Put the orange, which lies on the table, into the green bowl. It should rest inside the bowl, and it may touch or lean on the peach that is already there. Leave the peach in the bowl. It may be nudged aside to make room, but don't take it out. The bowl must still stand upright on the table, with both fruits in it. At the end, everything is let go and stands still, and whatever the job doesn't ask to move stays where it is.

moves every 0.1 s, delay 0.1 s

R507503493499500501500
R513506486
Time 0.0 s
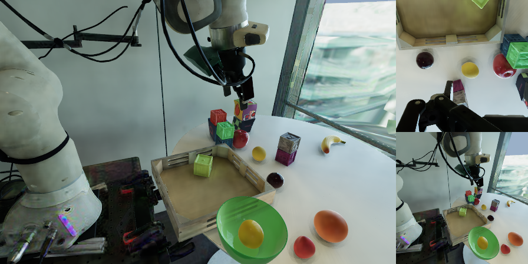C529 R534554388523595522462488592087e412454338

R526511473497500503500
R538514462496500504500
R550519451494499505500
R557523445493499506500
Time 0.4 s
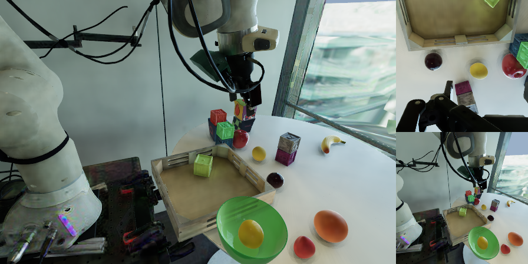C529 R539557381521595521464488592087e417453339

R561525442492499507500
R563526441492499508500
R564526441492498509500
R564526441492498509500
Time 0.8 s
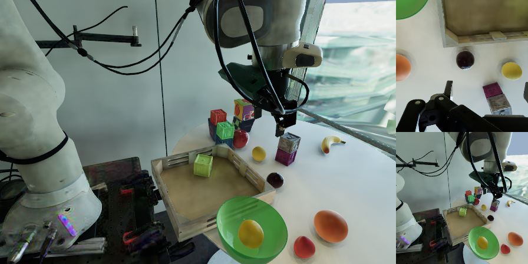C529 R554563364517597515466491593087e434454342

R565527441492498509500
R565527442492498508500
R564531443492498508500
R563534444493498508500
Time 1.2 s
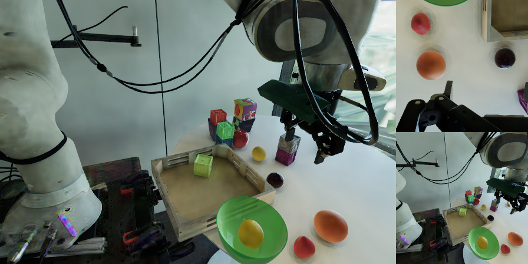C529 R570571345510599508466496594087e453460345

R555539451493498508500
R549542458494499508500
R537542471496499506500
R528539481497498505500
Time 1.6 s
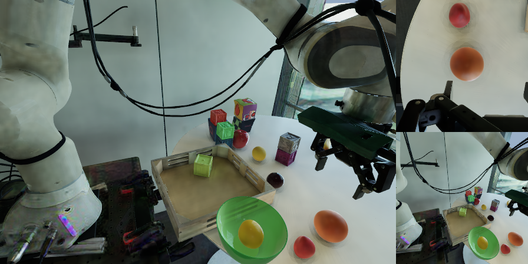C529 R584582331504600502467499594087e471471345

R518530490498498504500
R511521496500498502500
R507510499
R505502499
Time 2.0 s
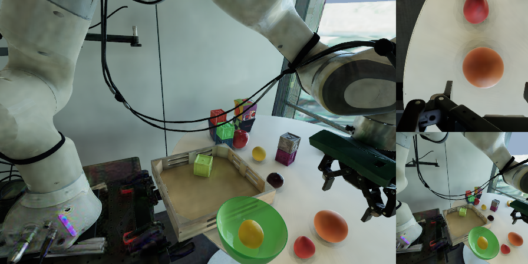C529 R588593327500600499466501594087e479479346

R505498499
R505497499
R503498500
hold
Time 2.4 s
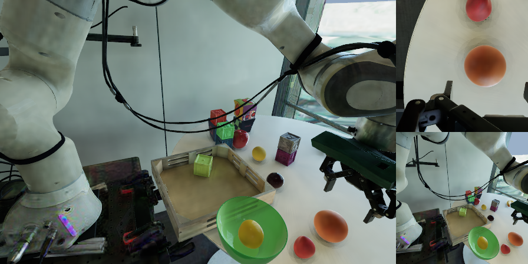C529 R589593327501600499465501594087e480479345

R499502502
R499502502
R499501502
hold
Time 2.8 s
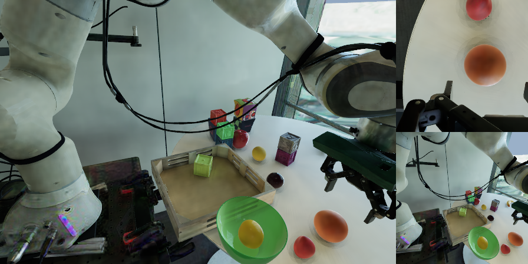C529 R590593327501600500465500594087e480480345

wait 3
R498509501
R497518502
R497532503
R497543503
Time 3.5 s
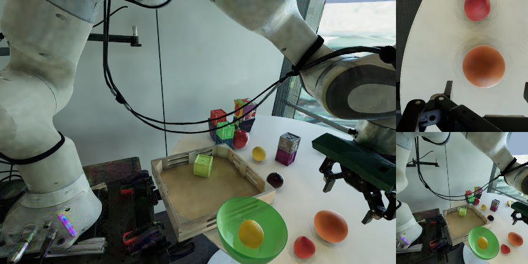C529 R589595328499600501465499594087e481481345

R499547501
R501547499
R502538498
R502530498
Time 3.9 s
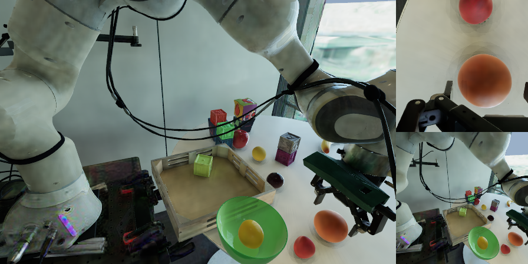C529 R588608329498600501465498594087e485485345

R503520498
R504514499499500497500
R504507499499500497500
R505503499499500497500
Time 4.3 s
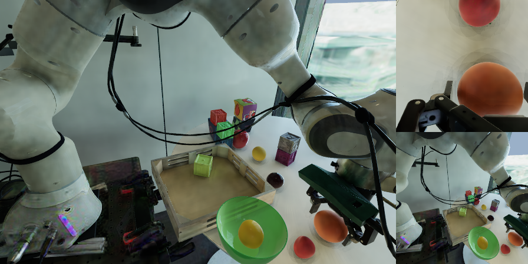C529 R587615328497600501465498594087e487489345

R505501499499500497500
R505501499499500497500
R505501499499500497500
R505501499499500497500
R503502499
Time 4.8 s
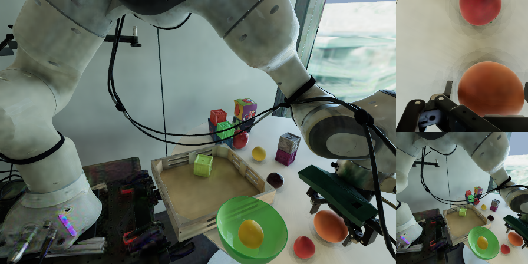C529 R588615328498600501465499594087e488489345

R501502499
hold
R498501500
R498500500
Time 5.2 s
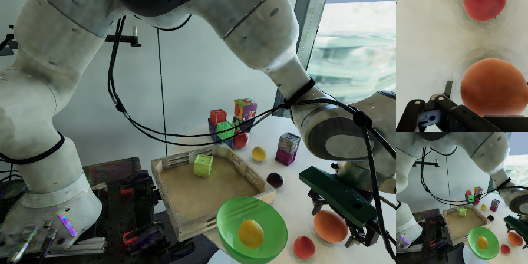C529 R589616328500600500465500594087e488489346

R498499501
R498499501
R498498501
R498498501
R499498501
R499498501
R499498500
R499498500
R499498500
R499498500
R499498500
hold
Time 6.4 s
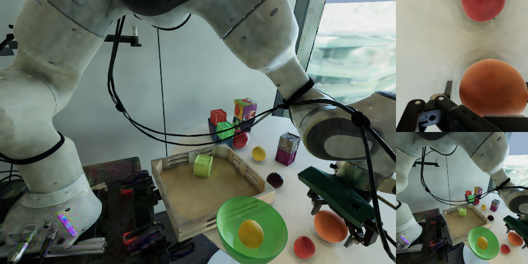C529 R589616328500600500465500594087e488489346

hold
hold
hold
hold
R500500499500500500460
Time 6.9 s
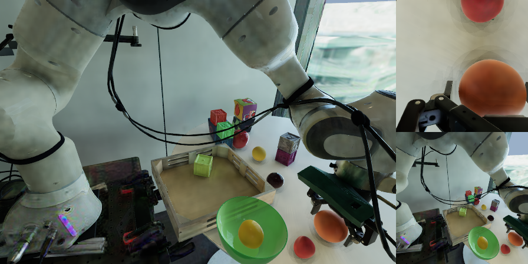C529 R589615328500600500465500594087e488489346

R500500499500500500460
R500500499500500500460
R500500499500500500460
R499502499500500500460
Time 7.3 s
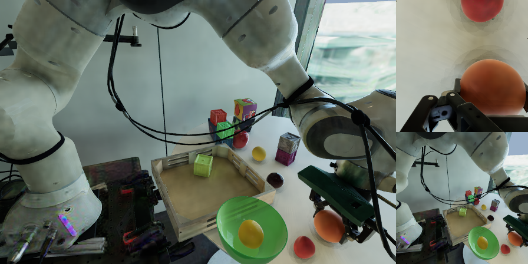C529 R589615328500600500465500594069e487489346

R500502499500500500460
R500502499500500500460
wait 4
R500491499
R500480499
R499459499
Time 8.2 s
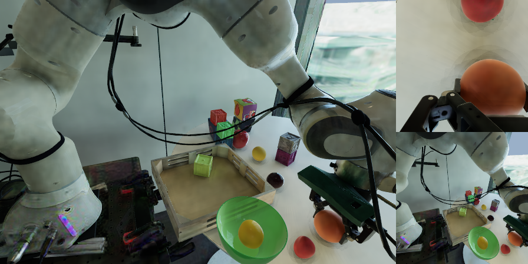C529 R589615328500600500465500594069e487488346

R498441501
R484424500
R470415499
R444427494
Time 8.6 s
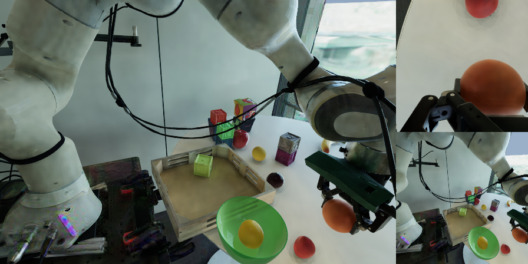C529 R590601327502600501466500594069e482482345

R423443491499499503490
R406466489499500503490
R398481488499499503490
R398490488
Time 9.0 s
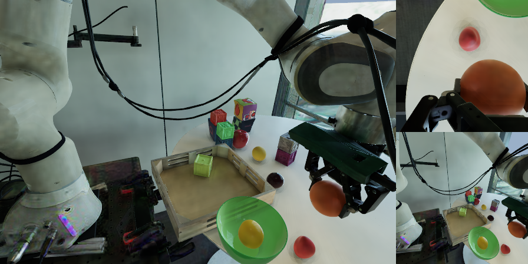C529 R572586324500600501466499594069e466468343

R400493489
R410495491
R419495493
R436499495499500497490
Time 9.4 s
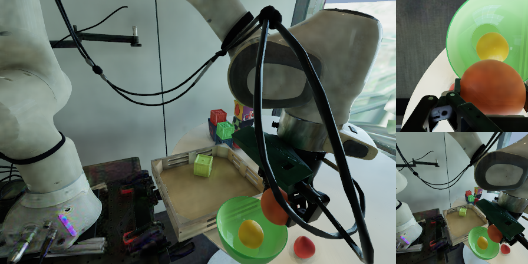C529 R543588320497600501465498594069e448458340

R450503495499500497490
R470505496499500497490
R486505495498500497490
R498501495498500497490
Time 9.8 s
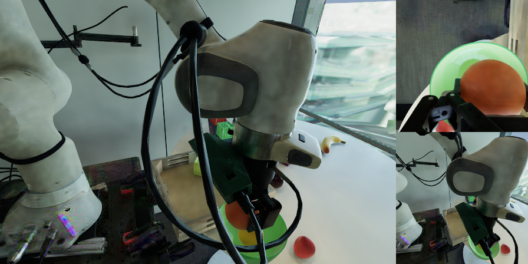C529 R527591320498600502465497594069e436455337

R504496494497500498490
R506493493498500498490
R507492493498500498490
R507492493498500498490
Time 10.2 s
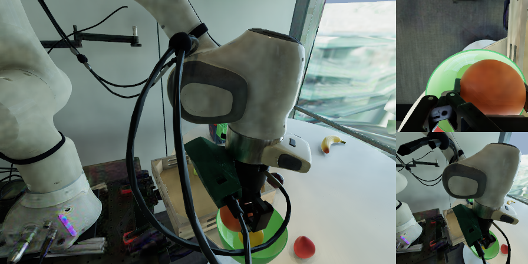C529 R526593320498600502465497594069e435455337

R507492493498500498490
R506492494
R505493496
R504495498
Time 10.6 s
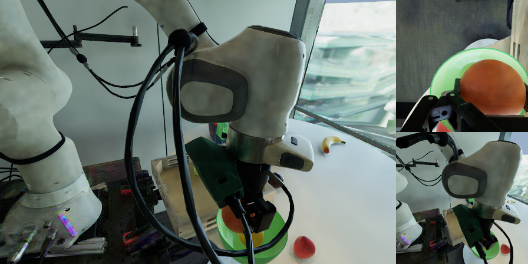C529 R527592319500600501465499594069e435455337

R502497499
hold
hold
hold
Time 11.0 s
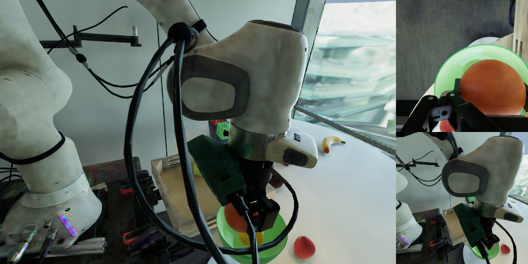C529 R528591318501600500466500594069e434454337

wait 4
R499504501
R500507501
R501510500
R501512500
R502514500
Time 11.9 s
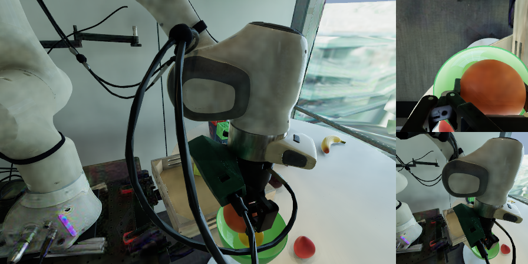C529 R527591318500600500465500594069e435455337

R503512500
R505513500
R507513500
R507514501
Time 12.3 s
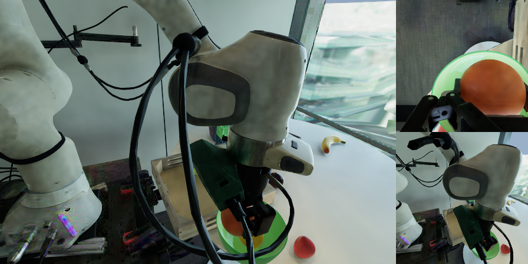C529 R526594318498600500465500594069e437455337

R507515501
R507515501
R507513501
R507514501
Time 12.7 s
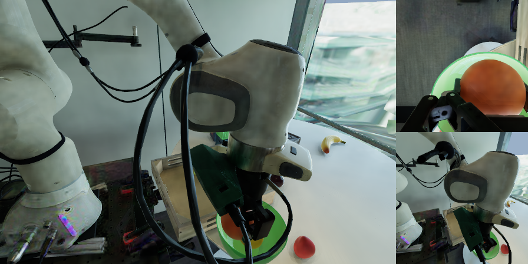C529 R526596318498600499466500594069e439455338

R507514501501499497490
R506514501501499497490
R506515501501499497490
R505515501
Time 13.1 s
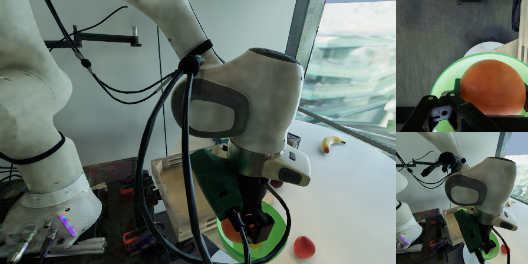C529 R527599318498600499466500594069e442456338

R505514501
R505514501
R505514501
R504514501
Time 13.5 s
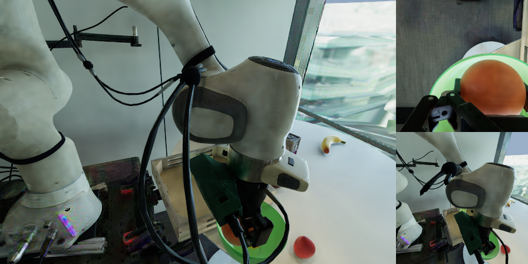C529 R527602318498600499466500594069e444457339

R504515500
R504515500
R504514500
R504511499
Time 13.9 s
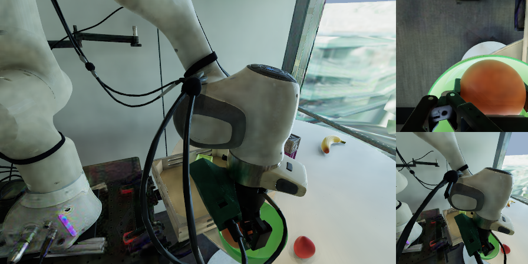C529 R527604318498600500466500594069e447458339

R504508499
R504506499
R504505499
R504505499
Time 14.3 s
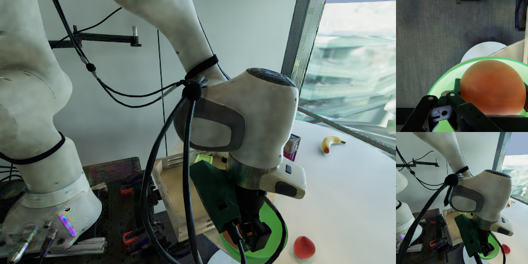C529 R527605318498600500466500594069e448458339

R503505499
R501505499
R499504500
hold
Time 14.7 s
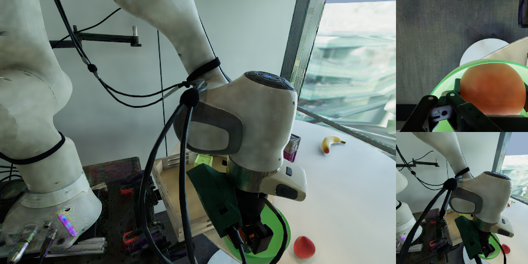C529 R528606318500600500466500594069e449458339

R498501501
R498501501
R498501501500500501514
R498501501500500501513
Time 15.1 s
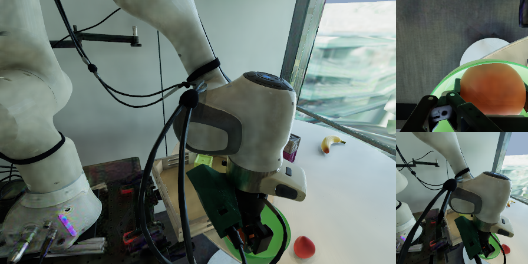C529 R528606318501600500465500594069e449458339

R498501501500500501513
R499500500500500500507
R501497500
R502496499
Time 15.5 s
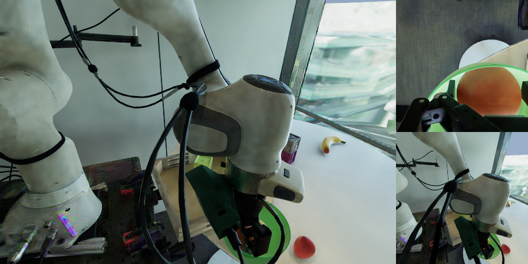C529 R527608318500600500465500594082e450459340

R502496500
R502496500
R501496500
R501497500
R501497500
R500487500
R500477500
R499458499
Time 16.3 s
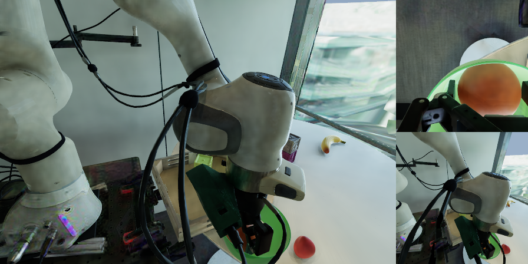C529 R529606318501600500465500594082e448458339

R495442499
R494431499
R493425499
R491446498
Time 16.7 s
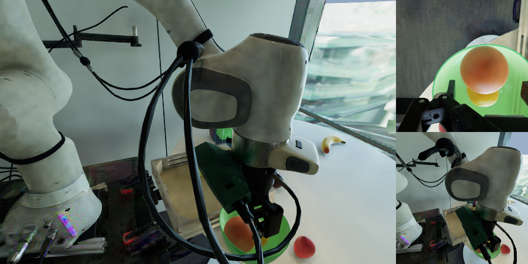C529 R530591319502600500465500594082e437455337

R491468497
R491489497499501503500
R492501497498501504500
R492505497498500505500
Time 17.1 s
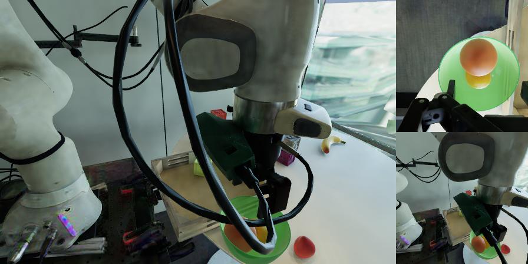C529 R530579319504600502465500594082e426453336

R493505497498500505500
R495504497498500503500
R499503498
R500502499
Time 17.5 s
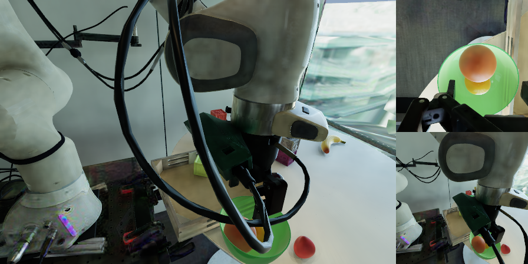C529 R528580318501600500465500594082e426454336

hold
hold
R502499501
R502499501
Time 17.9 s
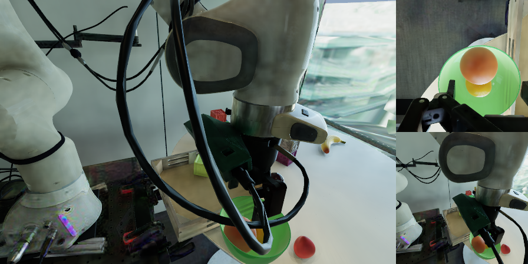C529 R527581318500600500465500594082e427454336

R502499500
hold
hold
hold
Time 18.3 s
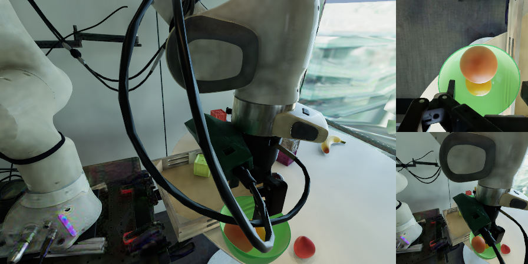C529 R528580318500600500465500594082e427454336

hold
hold
hold
hold
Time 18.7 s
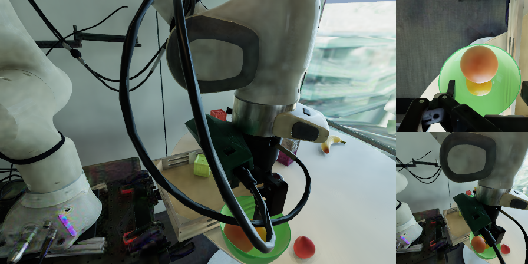C529 R528580318500600500465500594082e427454336

hold
hold
hold
hold
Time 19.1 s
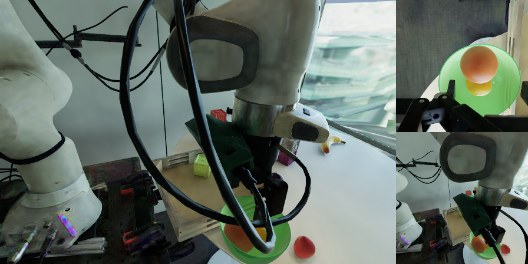C529 R528580318500600500465500594082e427454336

hold
hold
hold
hold
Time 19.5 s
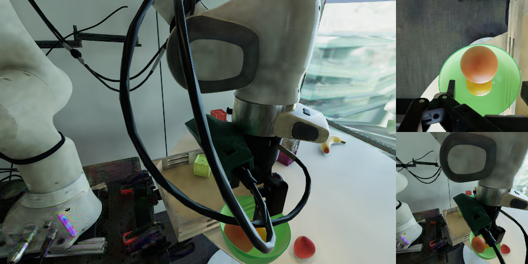C529 R528580318500600500465500594082e427454336

done
